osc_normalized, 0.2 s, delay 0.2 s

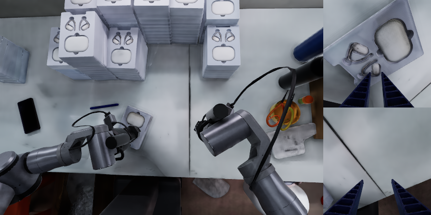R 308 -352 122, 0 0 -100, -50 -86 0, 60. L 301 -48 54, 11 -11 -99, 60 -78 15, 23. Camera 328 -237 868, 12 9 -99, 2 -100 -9

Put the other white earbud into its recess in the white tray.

[0.000, 0.000, 0.000, 0.000, 0.000, 0.000, -0.15, 0.007, 0.039, 0.127, 0.000, -0.003, 0.006, -0.48]
